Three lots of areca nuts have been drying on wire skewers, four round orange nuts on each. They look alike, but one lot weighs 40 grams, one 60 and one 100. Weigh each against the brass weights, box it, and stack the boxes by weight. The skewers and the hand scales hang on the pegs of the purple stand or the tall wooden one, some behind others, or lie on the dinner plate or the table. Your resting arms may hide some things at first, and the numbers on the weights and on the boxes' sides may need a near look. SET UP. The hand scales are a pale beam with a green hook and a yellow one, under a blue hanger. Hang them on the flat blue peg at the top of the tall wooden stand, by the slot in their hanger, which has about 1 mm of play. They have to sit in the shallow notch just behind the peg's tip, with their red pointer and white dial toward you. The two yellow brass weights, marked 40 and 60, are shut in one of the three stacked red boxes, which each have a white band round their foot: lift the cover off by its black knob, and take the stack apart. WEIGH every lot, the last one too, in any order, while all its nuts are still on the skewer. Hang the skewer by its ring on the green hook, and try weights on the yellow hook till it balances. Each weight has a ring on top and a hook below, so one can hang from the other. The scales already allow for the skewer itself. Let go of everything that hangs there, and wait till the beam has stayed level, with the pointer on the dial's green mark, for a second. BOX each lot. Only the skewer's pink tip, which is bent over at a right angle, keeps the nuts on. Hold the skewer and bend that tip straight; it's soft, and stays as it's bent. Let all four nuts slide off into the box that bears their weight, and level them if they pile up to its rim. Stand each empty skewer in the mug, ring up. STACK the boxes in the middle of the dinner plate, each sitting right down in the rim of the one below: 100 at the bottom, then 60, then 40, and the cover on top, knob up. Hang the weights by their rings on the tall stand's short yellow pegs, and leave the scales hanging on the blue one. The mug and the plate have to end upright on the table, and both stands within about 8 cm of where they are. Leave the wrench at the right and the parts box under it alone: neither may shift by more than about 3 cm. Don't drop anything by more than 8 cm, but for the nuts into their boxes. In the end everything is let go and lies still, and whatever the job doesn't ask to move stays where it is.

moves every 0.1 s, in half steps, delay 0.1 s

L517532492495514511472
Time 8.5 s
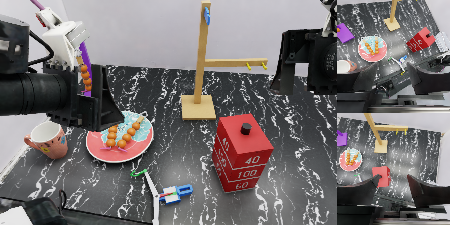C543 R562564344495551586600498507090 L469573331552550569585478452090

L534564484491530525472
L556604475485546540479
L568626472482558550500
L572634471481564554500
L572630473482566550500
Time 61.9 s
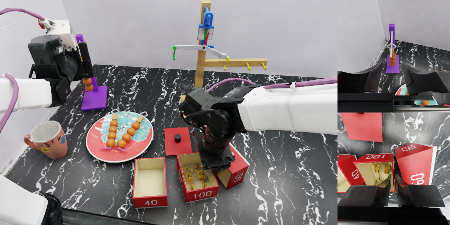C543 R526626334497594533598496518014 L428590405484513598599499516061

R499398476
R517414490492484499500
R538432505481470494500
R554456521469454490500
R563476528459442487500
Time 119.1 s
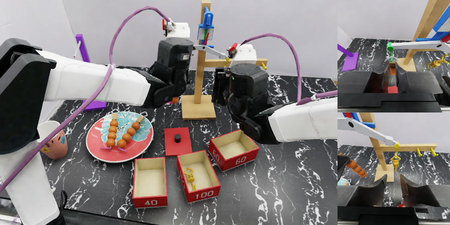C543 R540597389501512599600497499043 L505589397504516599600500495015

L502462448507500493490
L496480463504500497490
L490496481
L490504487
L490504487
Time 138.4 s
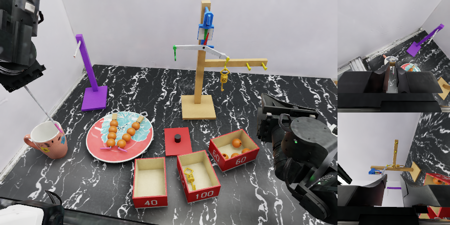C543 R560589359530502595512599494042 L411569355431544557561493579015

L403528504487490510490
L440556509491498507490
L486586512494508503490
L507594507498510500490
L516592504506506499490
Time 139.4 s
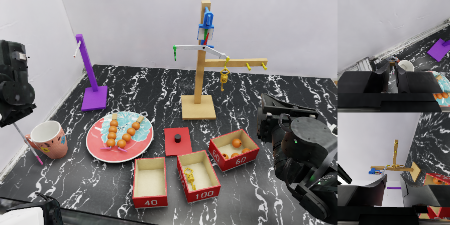C543 R560589359530502595512599494042 L401596352427547550558506581015

L501528504514496500490
L501516504512496499490
L501508504510496497490
L502508502508496497490
L500510500508496497490
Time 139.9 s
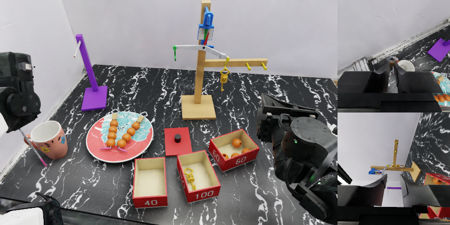C543 R560589359530502595512599494042 L401598352426545551558504581015

L500510500508496499490
L500510498506496499490
L500508498
hold
hold
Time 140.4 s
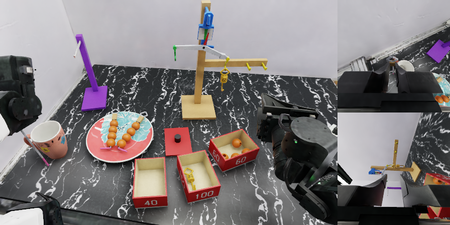C543 R560589359530502595512599494042 L401599352426544551557501582015

hold
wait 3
L490482499
L480464498
L476440499
L473418505
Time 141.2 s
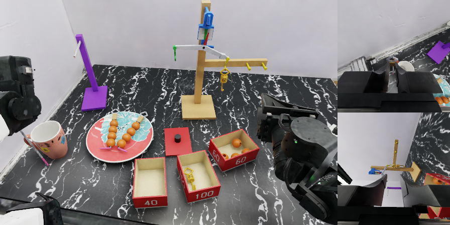C543 R560589359530502595512599494042 L398595352424543549554500584015

L476396515498506500490
L477392519494508499490
L477390521492510497490
L477390519490510497490
L500426530489524495490
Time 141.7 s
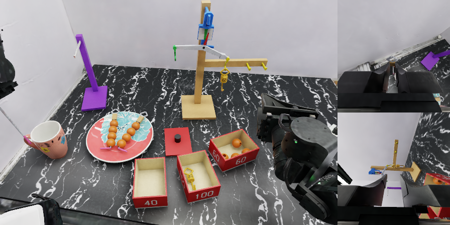C543 R560589359530502595512599494042 L392573357423540550554497584015

L523452543491538493490
L553494563491538493490
L571516579491530495490
L565538564494520497490
L544550538498510498490
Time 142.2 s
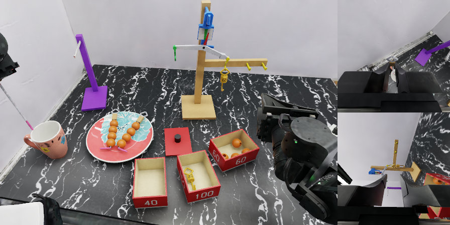C543 R560589359530502595512599494042 L402574367435546560568501573015

L514556504
L501566492506494501490
L507568493508496501490
L508566497512498501490
L508554503512498501490
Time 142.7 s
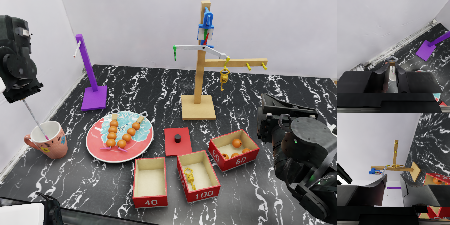C543 R560589359530502595512599494042 L404593364434548558567503574015

L505542505512498501490
L503524508512498499490
L503518508512498499490
L501506506510500499490
L501498506510500501490
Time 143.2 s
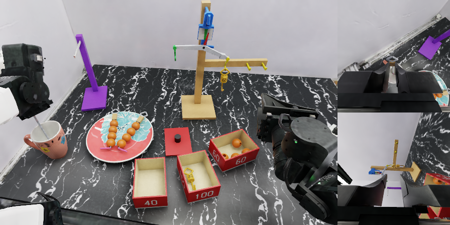C543 R560589359530502595512599494042 L405600364434547558567502574015

L499490506508500501490
L499488506506500501490
L500490504
L500492504
L500494504
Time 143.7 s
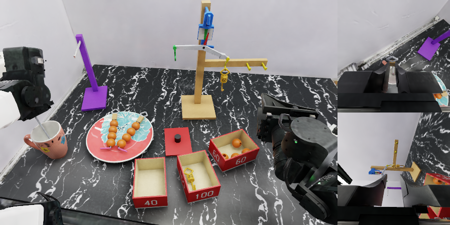C543 R560589359530502595512599494042 L405600365434545559567500574015

L500494504
L500494502
L500494502
L500496502
L500496500
L500496502
L500496502
L500496502
L500496502
L500496502
L502496502
L502496502502500500527
L502496502502500500527
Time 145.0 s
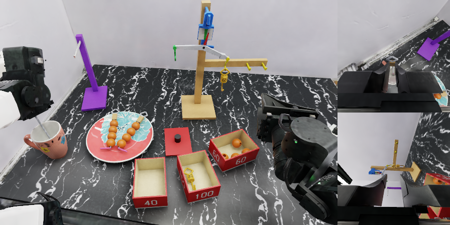C543 R560589359530502595512599494042 L405599365434545560567500574027

L500496500502500500525
hold
L500496500
hold
hold
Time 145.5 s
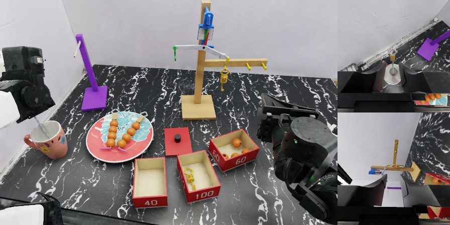C543 R560589359530502595512599494042 L405599365433545560567499574041

L524490489496504500500
L545482475492506497500
L578496487477524493500
L595522496459534491500
L601556510441546491500
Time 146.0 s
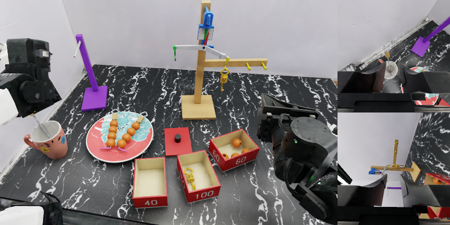C543 R560589359530502595512599494042 L417593367443547567576500565041

L609580517429554489500
L613590518425560487500
L615584516425564485500
L619574517427568485500
L619572517427570485500
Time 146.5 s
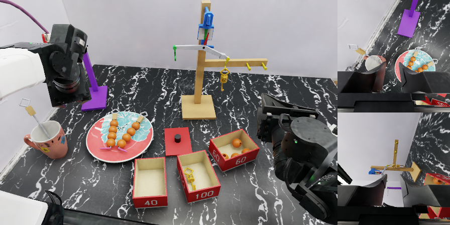C543 R560589359530502595512599494042 L435602374466571561592512538041

L620576511425572485500
L618574504423572485500
L619572503423572485500
L617568498423572485500
L614566494423572485500
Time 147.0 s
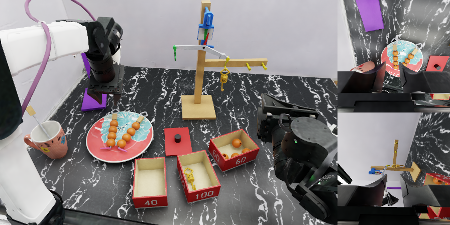C543 R560589359530502595512599494042 L457611385492591540599511495041

L607564485423572485500
L586554474431562487500
L563546461437552490500
L531530447450534494500
L509516443462522495500
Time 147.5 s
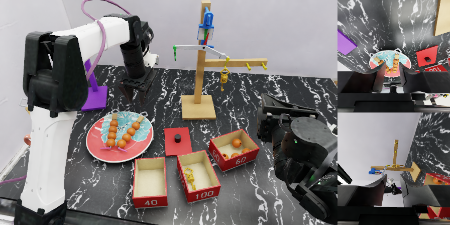C543 R560589359530502595512599494042 L474619391507599513592499461041

L497510443470512498500
L496508451474508497500
L497508457478506497500
L499508462480506498500
L498508468482506498500
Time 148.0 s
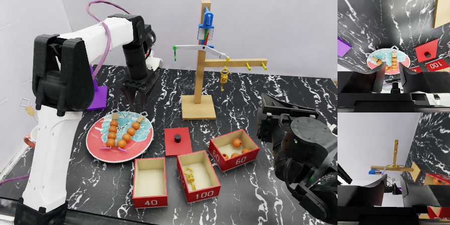C543 R560589359530502595512599494042 L473618387508599506591495458041

L497508475486504498500
L498508484490502501500
L499508492
L500508496
L500506502
